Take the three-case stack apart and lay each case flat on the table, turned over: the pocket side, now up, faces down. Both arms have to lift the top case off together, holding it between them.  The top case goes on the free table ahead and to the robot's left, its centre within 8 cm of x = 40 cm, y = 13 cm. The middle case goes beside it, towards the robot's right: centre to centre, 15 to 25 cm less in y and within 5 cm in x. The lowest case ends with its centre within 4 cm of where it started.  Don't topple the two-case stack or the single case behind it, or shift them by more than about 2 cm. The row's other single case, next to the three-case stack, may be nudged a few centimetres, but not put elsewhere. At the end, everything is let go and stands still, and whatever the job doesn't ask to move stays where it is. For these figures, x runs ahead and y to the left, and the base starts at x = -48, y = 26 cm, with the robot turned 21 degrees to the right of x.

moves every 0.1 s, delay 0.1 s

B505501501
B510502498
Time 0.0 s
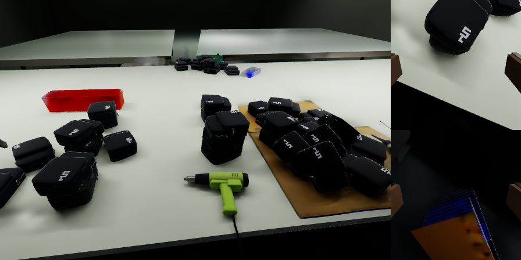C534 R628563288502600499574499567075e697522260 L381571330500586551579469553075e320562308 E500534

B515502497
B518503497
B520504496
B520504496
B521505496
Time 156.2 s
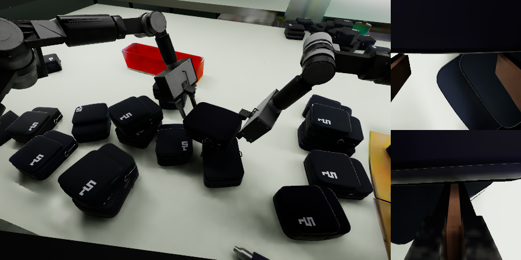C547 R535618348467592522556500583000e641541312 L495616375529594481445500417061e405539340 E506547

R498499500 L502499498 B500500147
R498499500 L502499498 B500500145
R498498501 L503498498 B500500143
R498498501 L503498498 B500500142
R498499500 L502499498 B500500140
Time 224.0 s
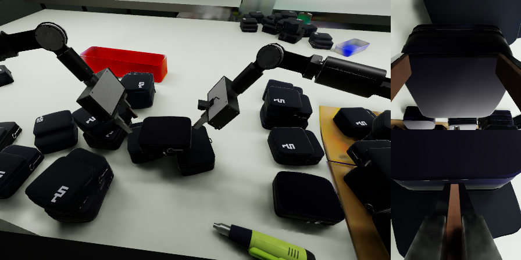C548 R500614356443582502503500600000e619552320 L447612357541591498502501600061e338550327 E506547

R500510500 L500510499
R500509500 L500509500
R500508500 L500508500
R500507499 L500507500
R500507499 L500506500
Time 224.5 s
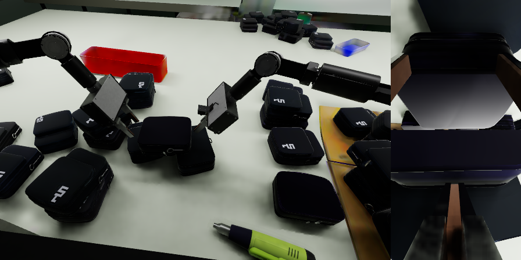C548 R500619356443582502503500600000e619555320 L447616357541591498502501600061e338552327 E506547

R500505500 L500505500
R500505500 L500505500
R500505500 L500505500
R500504500 L500505499
R500504500 L500504499
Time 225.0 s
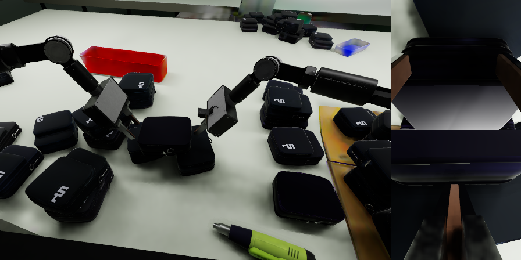C548 R500621356443582502503500600000e619557320 L447619357541591498502501600061e338553327 E506547

R500504500 L500503500
R500503500 L500503500
R500503500 L500503500
R500503500 L500503500
R500502500 L500503500
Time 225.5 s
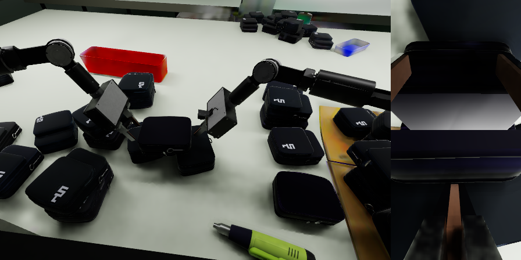C548 R500623356443582502503500600000e619558320 L447621356541591498502501600061e338554327 E506547

R500502500 L500503500
R500503500 L500502500
R500502500 L500502500
R499501500 L501502500
R498501500 L502501500
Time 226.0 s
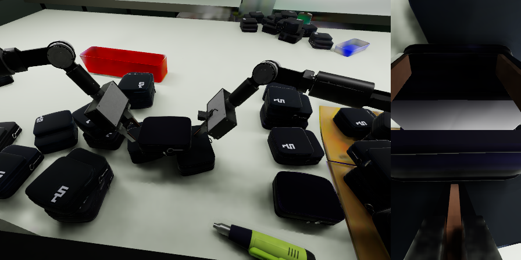C548 R500624356443582502503500600000e619558320 L447622356541591498502501600061e338554328 E506547

R498501500 L502501500
R498501500 L502501500
R498501500 L502501500
R498501500
hold
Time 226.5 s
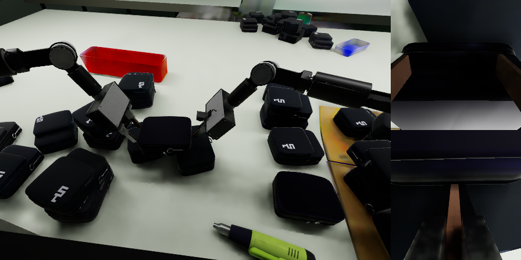C548 R499625356443582502503500600000e618559320 L448622356541591498503501600061e339555328 E506547

hold
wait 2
R499500500 L502500500
R498500500 L502500500
R498500500 L502500500
R498500500 L502500500
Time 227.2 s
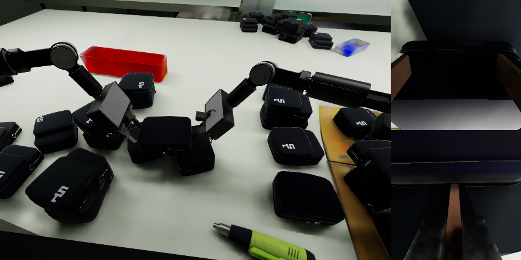C548 R498625356443582502503499600000e618559320 L449623356541591498502501600061e339555328 E506547

hold
R498500500 L502500500
R497500499 L503500500
R497500499 L502500500
R498500500
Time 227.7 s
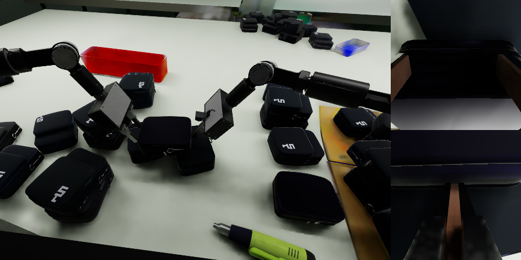C548 R498625356443582502503499600000e617559320 L449623356540592498502501600061e340554329 E506547

hold
R498499499
R498499499
hold
hold
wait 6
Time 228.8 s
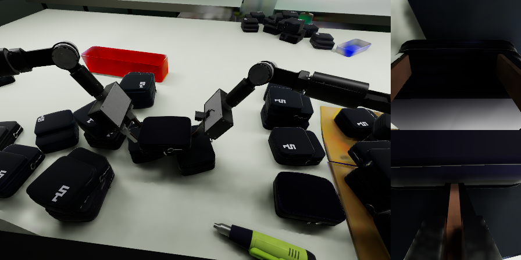C548 R499626355443582502503499600000e618559318 L450623356540592498503501600061e341555328 E506547

hold
hold
R498500499 L502499499 B502501495
R497500499 L503499499 B502501495
R497496499 L502496500 B502501494
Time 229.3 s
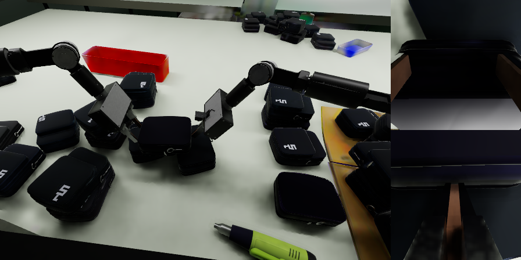C548 R499626355443582502503499600000e618559318 L450623356540592498503501600061e341555328 E506547

R497493499 L502493500 B502501494
R501490497500502500500 L506490502500503500500 B502501493
R504489494500506500500 L509489504500506500500 B502501493
R503492496500505501500 L508492503501504499500 B502501492
R505495495500505501500 L510496504500505499500 B502501491
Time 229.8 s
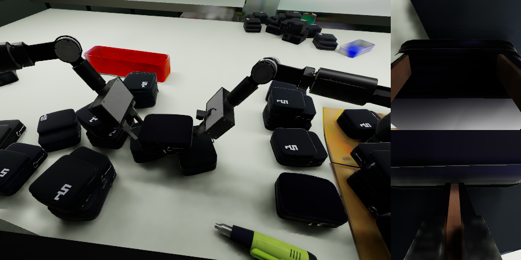C548 R500623354444583505508499600000e620555318 L452620357539592496508501600061e344553330 E506547

R507497493500508501500 L513498506500508499500 B502501491
R508497493500508500500 L515498506500509499500 B502501490
R508497493500508500500 L515497506500509500500 B502501490
R504498495500505501500 L510498503500505500500 B502501489
R504498495500505501500 L511499502499505499500 B502501489
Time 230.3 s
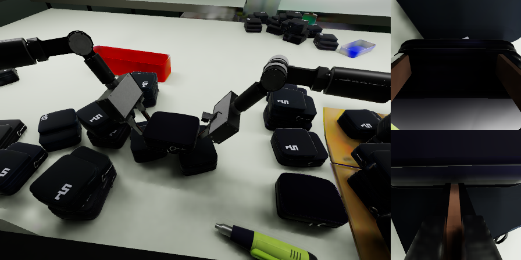C548 R505622350445583513522500598000e626549316 L458619360538592491522500598061e352553334 E506547

R505498494500508500500 L513499505499507499500 B502501489
R506498494501508500500 L515499505500508500500 B502501488
R506498493501508501500 L515499505500508500500 B502501488
R505498495500506501500 L513499504500507499500 B502501487
R505498495500506500500 L513499503499506499500 B502501487
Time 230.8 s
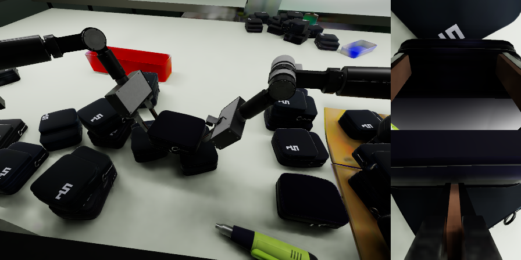C548 R508622347447582520535500594000e628543315 L463619363537592486534500594061e359554337 E506547

R505498494500507500500 L515499504499507499500 B502501487
R505498494501507500500 L516499504500508499500 B502501486
R505498495501508501500 L515499504500508500500 B502501486
R504498495500507501500 L514499503499507500500 B502501485
R503498496500506500500 L513499502499506499500 B502501485
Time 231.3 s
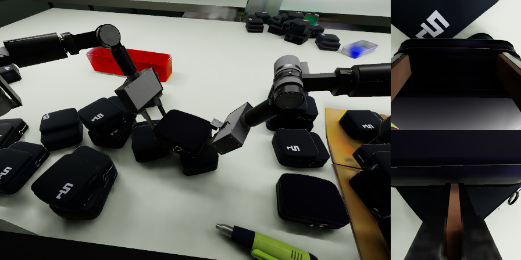C548 R512622344451583527548500588000e629536313 L469619366535592481547500588061e369554340 E506547

R502498496501506500500 L513500502500506499500 B502501484
R502498496501505501500 L512500501500506500500 B502501484
R502498497500504501500 L511499501499505500500 B502501484
R502499498500504500500 L511499501499504499500 B502501483
R501499498501504500500 L510500500500504499500 B502501483
